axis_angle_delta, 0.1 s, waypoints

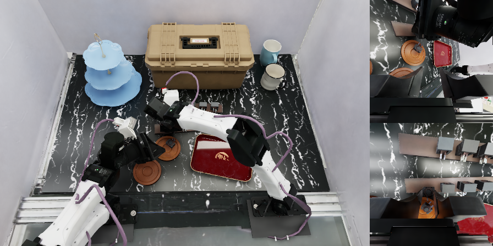R 333 78 46, 57 -1 -82, 2 -100 2, 31. L 196 131 123, 60 -66 -45, -21 -68 71, 49. Camera -164 50 946, 49 -3 -87, -5 -100 0

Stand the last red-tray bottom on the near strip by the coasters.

right position: 1.0 0.2 -0.8; rotation: 0.42 -0.57 -0.71 1.4; gripper: 2.0
left position: 0.0 0.0 0.0; rotation: -0.57 0.80 0.20 0.7; gripper: 4.9
